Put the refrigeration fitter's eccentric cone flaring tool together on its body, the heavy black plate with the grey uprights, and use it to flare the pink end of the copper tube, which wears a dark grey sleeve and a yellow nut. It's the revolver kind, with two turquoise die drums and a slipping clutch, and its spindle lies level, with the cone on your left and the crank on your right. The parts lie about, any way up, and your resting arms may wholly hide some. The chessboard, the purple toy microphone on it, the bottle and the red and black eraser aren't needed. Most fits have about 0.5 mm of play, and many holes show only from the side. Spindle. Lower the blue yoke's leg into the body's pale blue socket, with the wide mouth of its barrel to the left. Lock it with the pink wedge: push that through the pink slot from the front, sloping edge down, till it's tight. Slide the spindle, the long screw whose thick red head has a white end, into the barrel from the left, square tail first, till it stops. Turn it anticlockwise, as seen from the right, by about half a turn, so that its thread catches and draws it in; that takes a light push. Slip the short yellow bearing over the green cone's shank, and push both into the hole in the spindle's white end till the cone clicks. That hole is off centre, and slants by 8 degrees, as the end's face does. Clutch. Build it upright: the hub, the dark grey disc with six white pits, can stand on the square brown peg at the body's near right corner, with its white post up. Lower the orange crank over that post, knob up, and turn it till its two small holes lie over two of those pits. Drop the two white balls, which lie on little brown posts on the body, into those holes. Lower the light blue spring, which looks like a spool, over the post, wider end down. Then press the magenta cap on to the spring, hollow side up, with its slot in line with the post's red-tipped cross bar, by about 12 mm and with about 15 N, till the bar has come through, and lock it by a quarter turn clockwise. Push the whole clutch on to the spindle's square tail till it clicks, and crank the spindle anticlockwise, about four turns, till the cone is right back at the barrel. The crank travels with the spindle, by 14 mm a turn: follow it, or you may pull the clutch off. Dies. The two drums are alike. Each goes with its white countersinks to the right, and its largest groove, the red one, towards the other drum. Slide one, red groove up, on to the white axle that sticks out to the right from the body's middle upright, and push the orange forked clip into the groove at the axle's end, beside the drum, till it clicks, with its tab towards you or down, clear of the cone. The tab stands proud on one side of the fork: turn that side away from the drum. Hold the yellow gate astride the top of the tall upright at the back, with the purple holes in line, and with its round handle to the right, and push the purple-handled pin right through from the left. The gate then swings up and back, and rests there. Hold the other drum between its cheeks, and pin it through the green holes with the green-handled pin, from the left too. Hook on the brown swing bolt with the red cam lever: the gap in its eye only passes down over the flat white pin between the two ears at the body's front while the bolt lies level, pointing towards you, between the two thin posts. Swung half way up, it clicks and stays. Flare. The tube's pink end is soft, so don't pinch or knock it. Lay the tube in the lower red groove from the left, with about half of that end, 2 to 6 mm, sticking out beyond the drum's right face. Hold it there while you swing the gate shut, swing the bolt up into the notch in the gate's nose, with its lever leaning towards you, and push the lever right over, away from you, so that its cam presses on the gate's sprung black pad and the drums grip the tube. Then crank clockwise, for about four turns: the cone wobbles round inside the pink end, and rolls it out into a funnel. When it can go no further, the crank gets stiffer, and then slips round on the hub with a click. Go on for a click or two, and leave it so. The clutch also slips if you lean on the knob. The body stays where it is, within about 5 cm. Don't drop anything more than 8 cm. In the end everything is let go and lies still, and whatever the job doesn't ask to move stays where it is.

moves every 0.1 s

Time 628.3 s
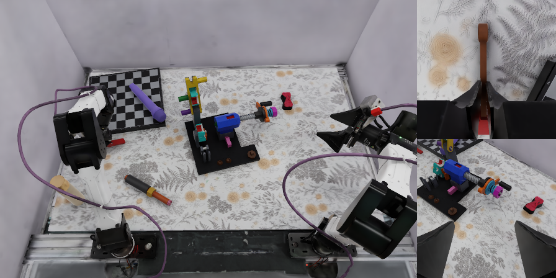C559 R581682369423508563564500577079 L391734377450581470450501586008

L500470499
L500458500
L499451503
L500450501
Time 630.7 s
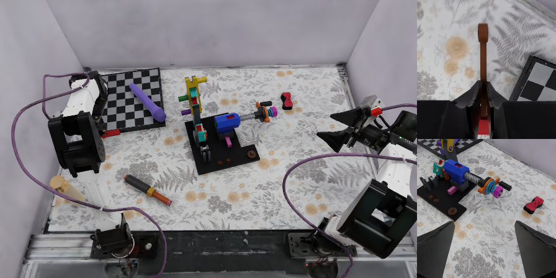C559 R581682369423508563564501577079 L391718377449581471450500586008

L524503497500512501494
L543501493500522502494
L559493493503530502494
L567484496506536503494
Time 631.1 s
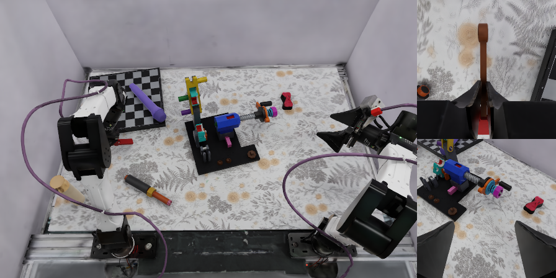C559 R581682369423508563564501577079 L401722374444579475464504593008

L569482497507538503494
L568486496506539503494
L567491495504539503494
L567492493504538503494
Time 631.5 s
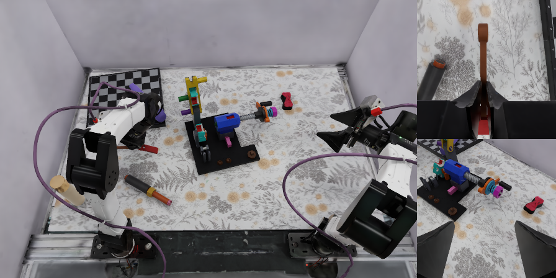C559 R581682369423508563564501577079 L428718371438578507510499600008

L567491493504538503494
L568490493504538503494
L568490492504538503494
L568490492504538503494
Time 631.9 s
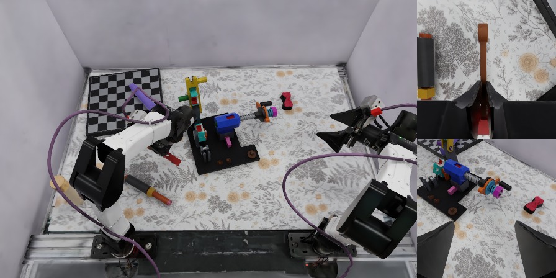C559 R581682369423508563564501577079 L450717367444576532548499587008

L568491491503538503494
L569490492503538503494
L570489492504539503494
L571488494504538502494
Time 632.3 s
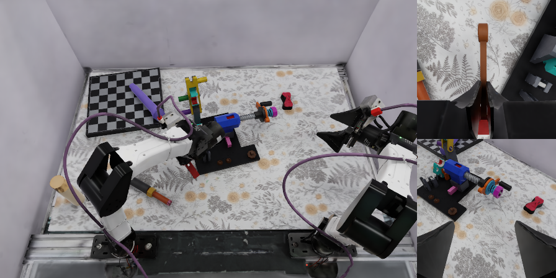C559 R581682369423508563564501577079 L471716362458574552579502562008

L573487496504538501494
L565489500504532500494
L556493503504527500494
L539503505503519500494
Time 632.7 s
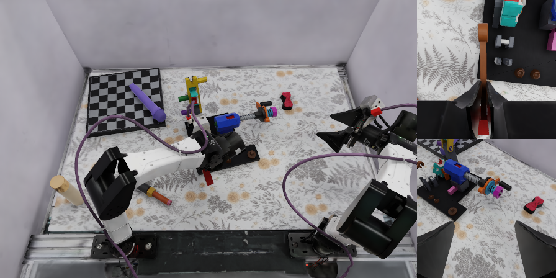C559 R581682369423508563564501577079 L488714359475573564594502534008

L527510506503512500494
L519514507503507498494
L513519505502504498494
L509517503501503499494
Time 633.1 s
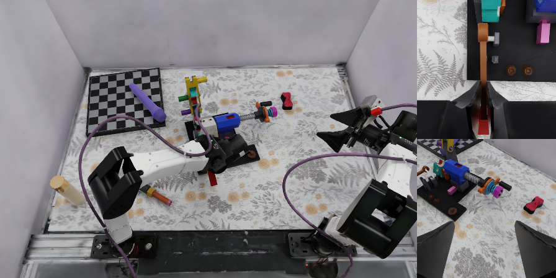C559 R581682369423508563564501577079 L492717360480572566596502528008

L508512502
L508506503
L507504502
L506504501
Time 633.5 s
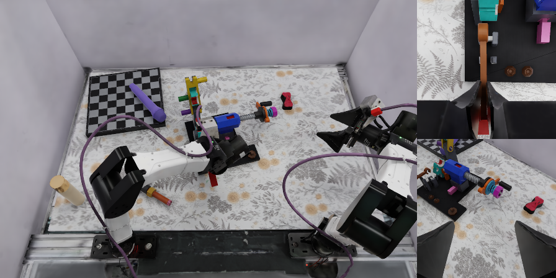C559 R581682369423508563564501577079 L492719360480572567596501527008

L505504501
L504504500
L503504500
L502503500
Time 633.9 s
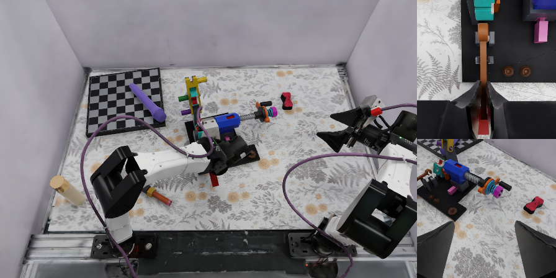C559 R581682369423508563564501577079 L493720360481572567597501526008

hold
hold
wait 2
L499501498
L499502498501500500494
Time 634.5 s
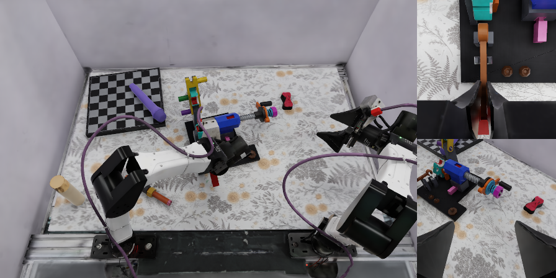C559 R581682369423508563564501577079 L494720360481572567597501526008

L500503498
L500502499502500499494
L500502501
L500504501
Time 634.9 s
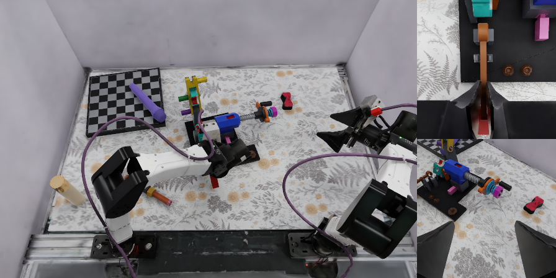C559 R581682369423508563564501577079 L494722360482571568597501525008

L500506501
L500508500
L500507500
L500505500
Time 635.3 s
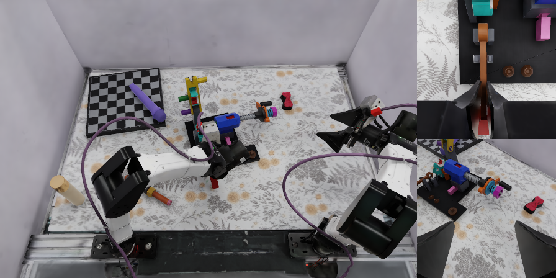C559 R581682369423508563564501577079 L494723360482570569597500525008

L500503500
L500502500
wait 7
L500502500
L500504500
L500505501
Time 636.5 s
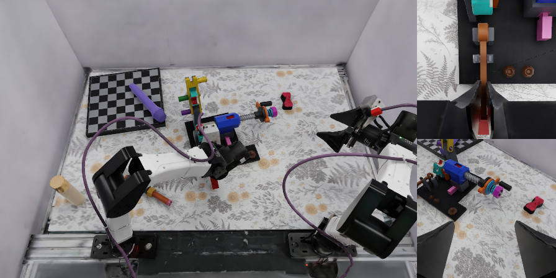C559 R581682369423508563564501577079 L494724360482570569597501525008

L499506501
L500505501
L500506501
L500508500
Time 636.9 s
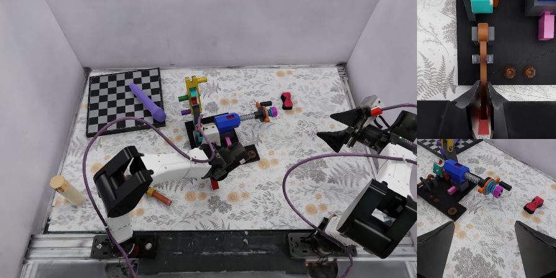C559 R581682369423508563564501577079 L494726360482570569597500525008

L500510500498500499494
L501509498
L502509497
L502506497
